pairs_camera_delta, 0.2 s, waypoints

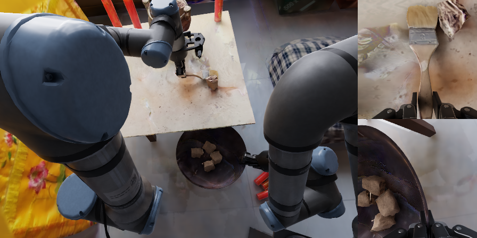R 253 171 814, -43 20 88, 84 44 31, 6. L 18 -188 835, 19 39 90, 2 91 -40, 25. Camera 740, -10 -39 -91

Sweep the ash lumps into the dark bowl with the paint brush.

R: position x=-3 y=+3 z=-1 rotation rx=-0.1 ry=+0.0 rz=+0.0 grip=-5 | L: position x=+6 y=+68 z=-29 rotation rx=+0.1 ry=+0.2 rz=+0.0 grip=-25
